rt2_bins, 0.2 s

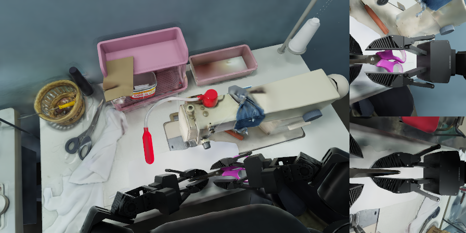R 217 -126 66, 20 81 -56, 95 -2 31, 34. L 220 -83 69, 10 -92 -39, -95 3 -31, 12. Camera 151 20 726, 39 -10 -91, -25 -97 0

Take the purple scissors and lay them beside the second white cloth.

0 123 116 144 129 129 126 132 128 130 128 128 128 128 255
